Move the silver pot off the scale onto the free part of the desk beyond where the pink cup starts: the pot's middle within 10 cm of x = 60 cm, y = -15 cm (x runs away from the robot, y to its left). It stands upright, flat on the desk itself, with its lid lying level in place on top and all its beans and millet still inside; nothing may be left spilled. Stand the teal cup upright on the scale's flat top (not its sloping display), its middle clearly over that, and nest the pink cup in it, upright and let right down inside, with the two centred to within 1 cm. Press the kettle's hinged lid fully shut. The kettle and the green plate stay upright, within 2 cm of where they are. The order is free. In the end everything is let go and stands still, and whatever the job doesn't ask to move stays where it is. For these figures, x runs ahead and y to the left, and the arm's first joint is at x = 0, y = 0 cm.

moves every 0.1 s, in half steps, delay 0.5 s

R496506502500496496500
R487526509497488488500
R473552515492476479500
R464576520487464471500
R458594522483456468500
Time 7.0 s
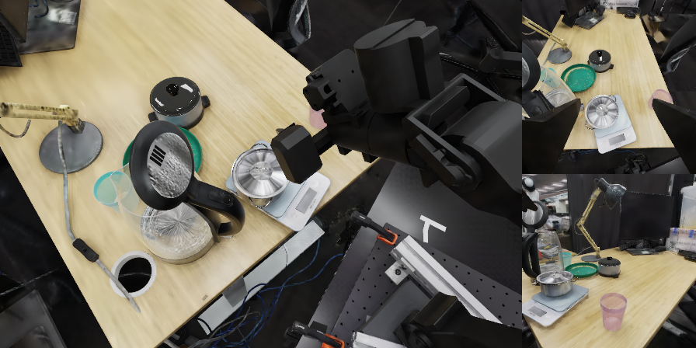C563 R514598330453564561578497562087

R458608522481450468500
R460614518479446472500
R465614512478446478500
R472606505478452484500
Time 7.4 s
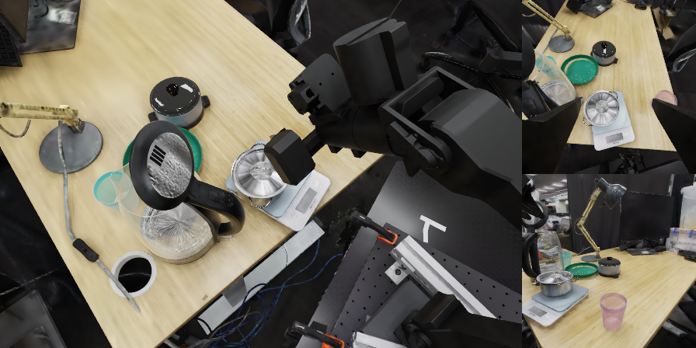C563 R510608332453573550567492574086

R480590502483458490500
R486568501485468495500
R492542501492480499500
R496516500496492500500
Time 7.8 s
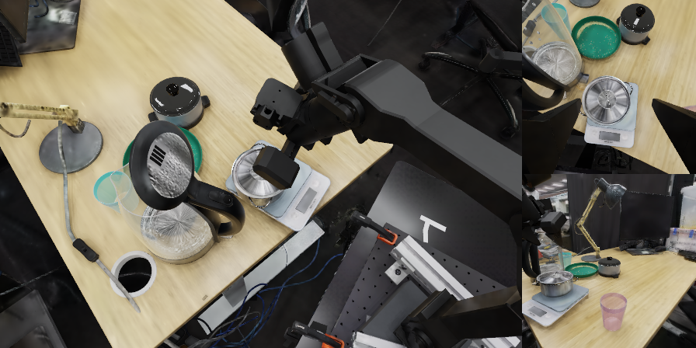C563 R502630336455587521534495594086

R500504498
hold
hold
hold
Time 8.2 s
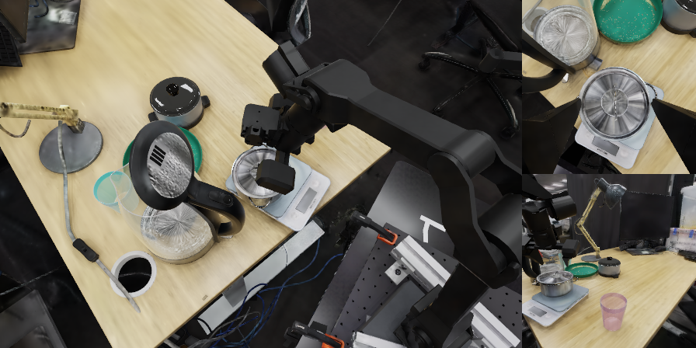C563 R499644336457590503513503599086

hold
R500508500500500498460
R498514500500500498460
R500518500500500500460
R500512500500500500480
R500510500
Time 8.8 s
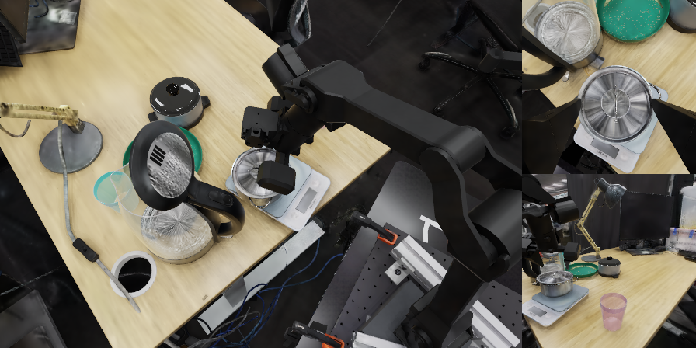C563 R499645336457590501511505599086

R500512500
R502516500
R500514500
R500510500
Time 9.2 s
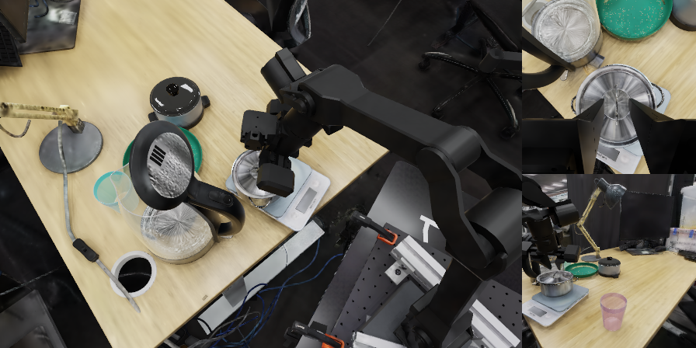C563 R499647336457590501511505599030

R502508500
R502508500
R500508500500498500471
R500506500500498500471
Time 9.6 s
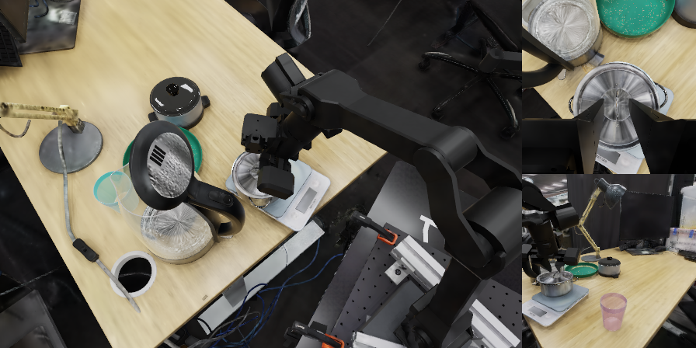C563 R499650336457590501511505599029

R500502500500500500484
hold
hold
hold
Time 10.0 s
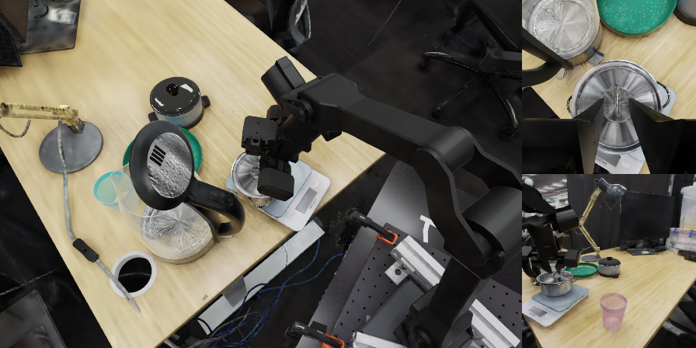C563 R499651336457590500511505599023

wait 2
R500494500
R500486500
R500480500
R498478502
R498488502
R500496500
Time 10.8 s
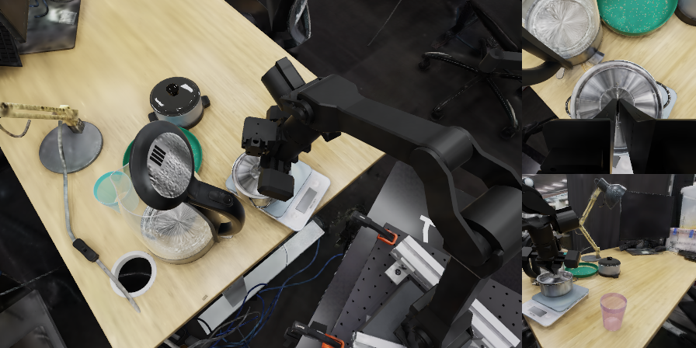C563 R499651335457590500511505599002

hold
hold
hold
hold
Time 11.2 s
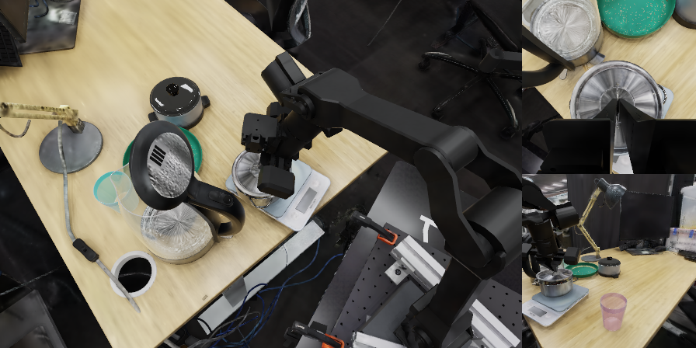C563 R499648336457590500511505599002

R497498506500502500499
R488494523502512500499
R478492544502524500499
R470490561504534502499
R463488574504544504499
R458484583505550508499
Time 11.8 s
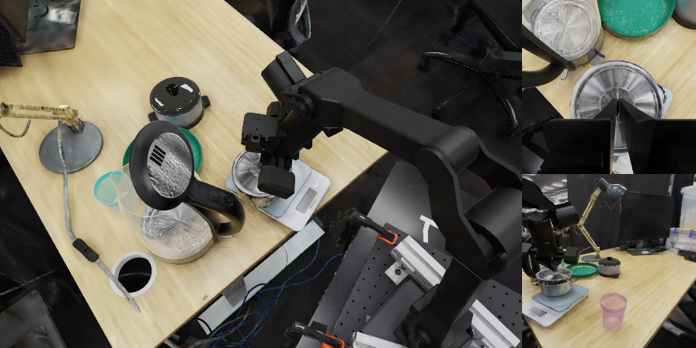C563 R499648336457590500511505599002

R457482585505552510499
R456480581505550512499
R462480574505546514499
R466484562503540514499
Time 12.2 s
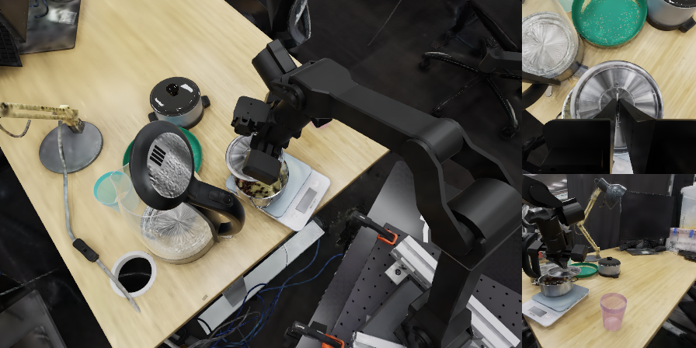C563 R495647345458590510529503596002

R475488547501532514499
R485492528501520508499
R493496511502508504499
hold
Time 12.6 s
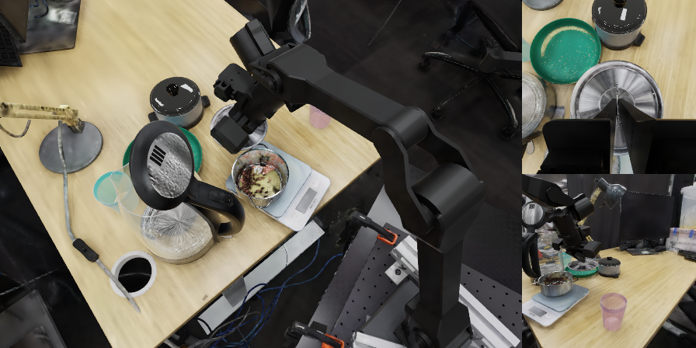C563 R485643363459586530563503578002

hold
hold
hold
R498514504498506498499
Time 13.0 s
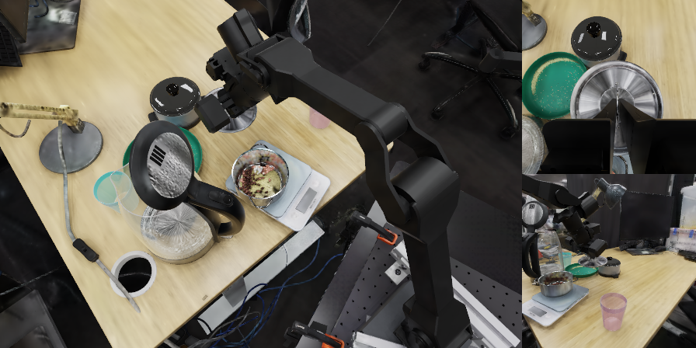C563 R482642370460584537574506567002

R493554509493522495499
R489598511489540493499
R489622509491550491499
R492614505495546492499
R496576500498532496499
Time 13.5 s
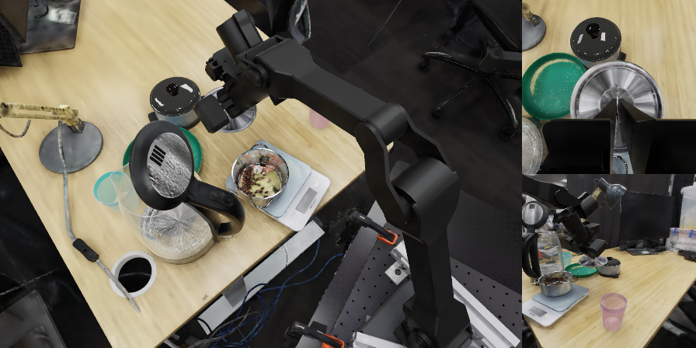C563 R481642370460584538574505567002

R500532500500514498499
R502506502
hold
hold
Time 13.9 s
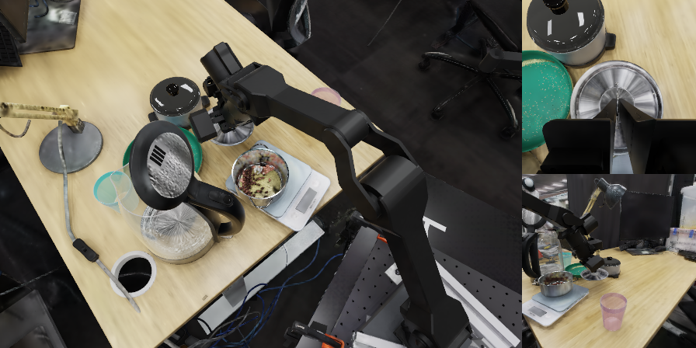C563 R480664371478588543591503541002

hold
hold
R500508500502502500499
R498512498504502498499
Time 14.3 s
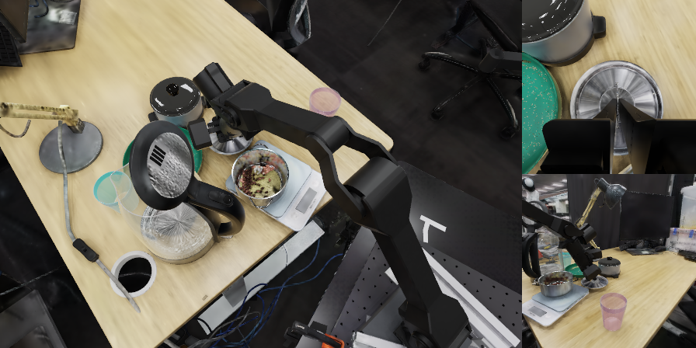C563 R480668371481588544593502535002

R500514500
R500510500502502498499
R500510500502504500499
R500510498504504498499
R500506498502502498529
R500502498500500500529
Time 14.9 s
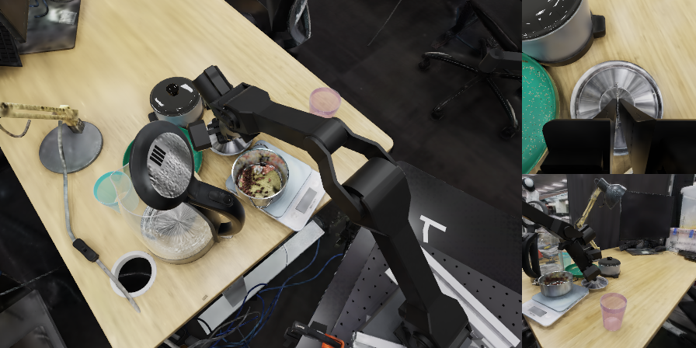C563 R479669371482587545594501535002

R500492500500500502523
R502484500
R500478500
R500476500
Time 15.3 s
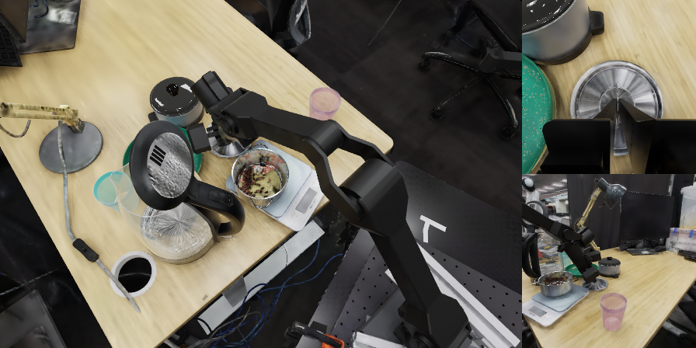C563 R479671371485587548594498533007

R500486500
R500496500
hold
hold
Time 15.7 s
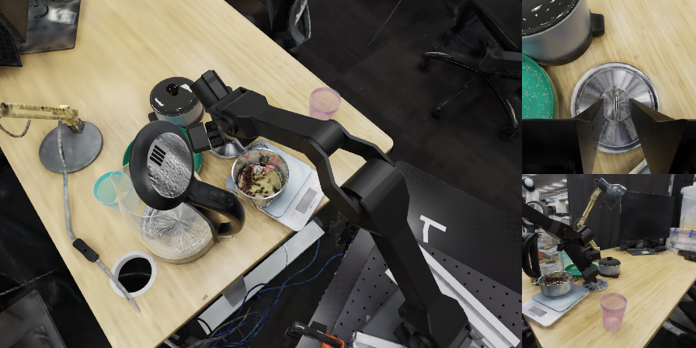C563 R479669371484587548594499533030

hold
R509490493496506500500
R535462472490518505500
R564430443483532510500
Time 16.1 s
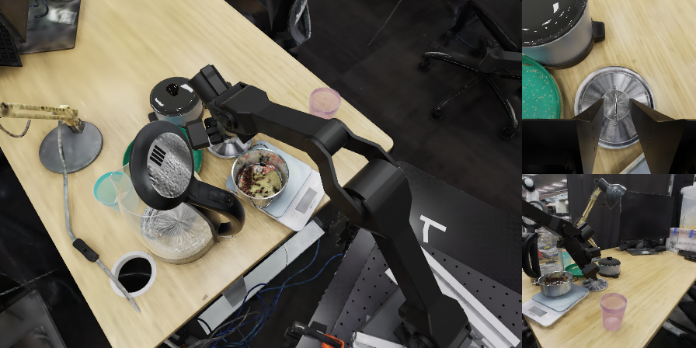C563 R479666371484586548594499533030

R586414421477542512500
R595418410475544511500
R586434415479540510500
R558460442486528505500
R525486473494512503500
R505498493
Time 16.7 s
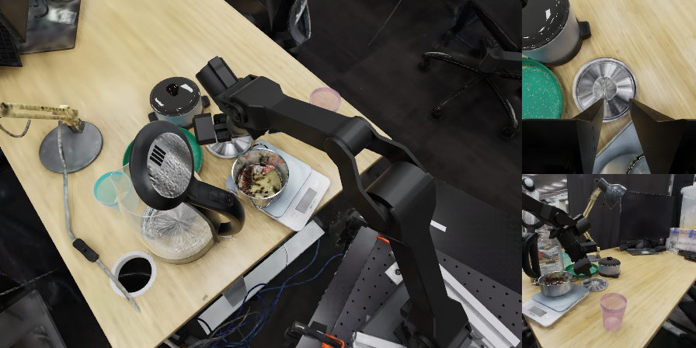C563 R490654362488590541599506514030

hold
hold
hold
R521518468484506500500
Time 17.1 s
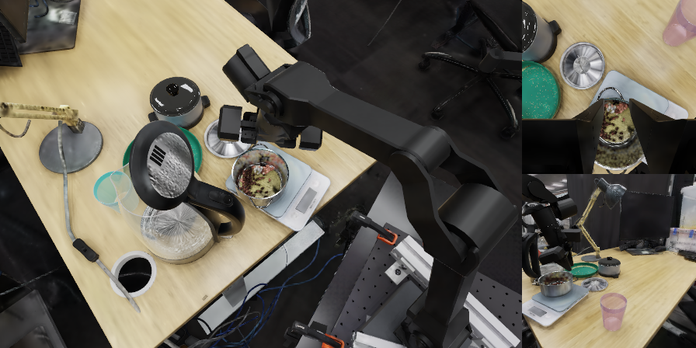C563 R502645350492593535599511493030

R560548405452522499500
R570554384443528498500
R541530431468518499500
R508504485494504501500
R500498500
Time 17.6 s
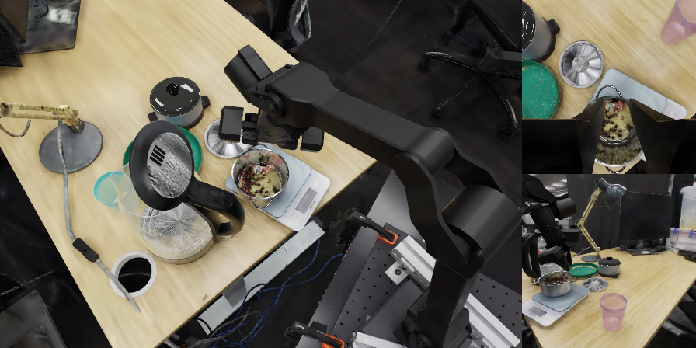C563 R503645348492594532599511492030

hold
hold
hold
hold
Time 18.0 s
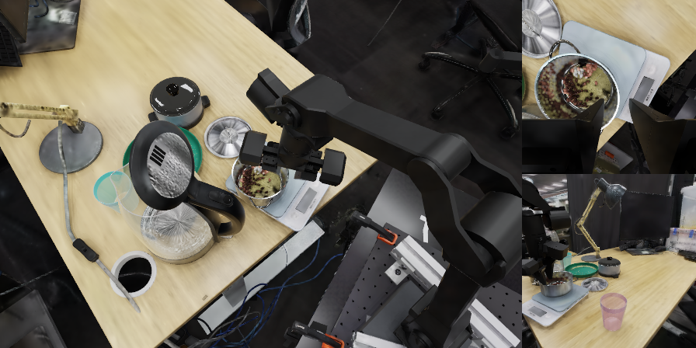C563 R512652333495599509597507477030

R499508494498510500500
R499518486498520498500
R499516488498518498500
R498516496498508500500
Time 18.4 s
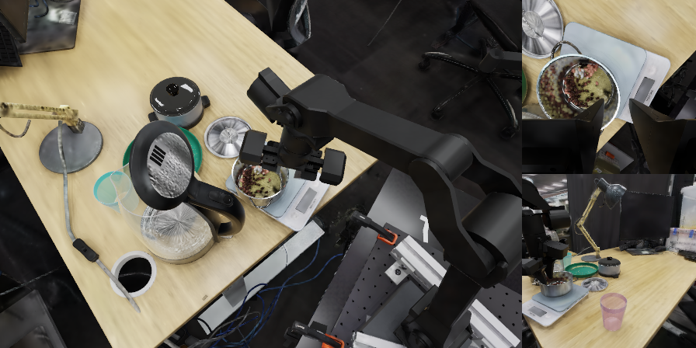C563 R512652333495599509597507477030

R500518500
R500518500
R500518500
R500518500
R502518500
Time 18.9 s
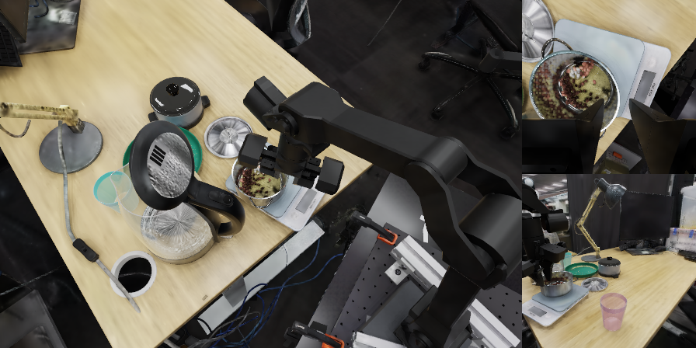C563 R512654331497600508594506468030

R500514500
R500512500
R500510498
R500508498500500500470
